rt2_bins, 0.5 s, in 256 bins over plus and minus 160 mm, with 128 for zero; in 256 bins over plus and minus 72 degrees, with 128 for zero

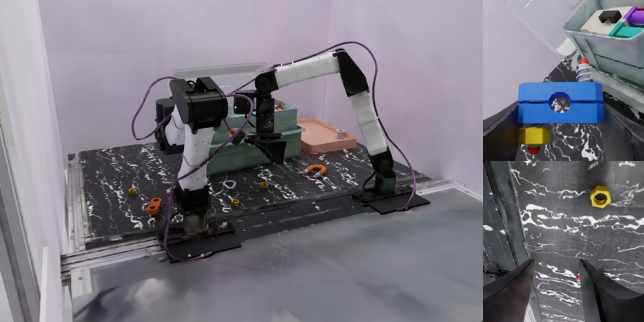R 163 -3 105, -18 8 -98, 98 1 -18, 44. L 353 247 207, 84 -54 7, -40 -70 -59, 70. Camera -919 553 583, 86 -35 -37, -38 -93 0

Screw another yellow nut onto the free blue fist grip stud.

0 135 142 113 125 119 152 129 128 127 127 128 128 128 175
